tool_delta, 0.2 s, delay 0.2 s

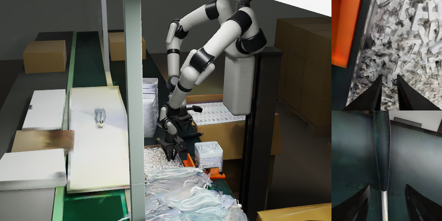R 94 886 1911, 15 99 7, 40 0 -92, 44. L 23 910 1655, 0 100 -1, -86 0 -51, 19. Camera 944, 0 38 93, 100 0 0

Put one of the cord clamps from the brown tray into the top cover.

R500500500500500500501 L499501500500500500483
